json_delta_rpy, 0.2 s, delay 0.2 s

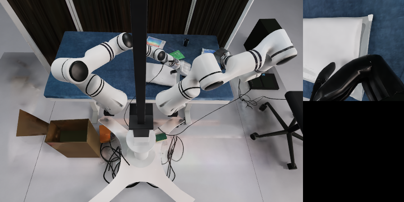R 370 -455 134, 3 -11 -99, 87 50 -3, 51, tips -18 90 125, -31 132 143, -33 83 89, -45 83 72, -61 80 64. L 363 -216 43, 24 30 -92, -3 -95 -31, 72, tips 4 82 134, 16 142 146, 23 84 90, 37 81 76, 53 79 68. Camera -391 -16 955, 51 -3 -86, 1 -100 4

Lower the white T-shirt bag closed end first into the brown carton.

{"right": {"grip": 0.56}, "left": {"position": {"x": 0.2, "y": 0.1, "z": 0.4}, "rotation": {"roll": 0.2, "pitch": 0.0, "yaw": 0.0}, "grip": 0.02, "thumb": {"thumb_x": -2.5, "thumb_y": 7.7, "thumb_z": -13.4}, "index": {"index_x": 0.0, "index_y": -16.6, "index_z": -5.0}}}
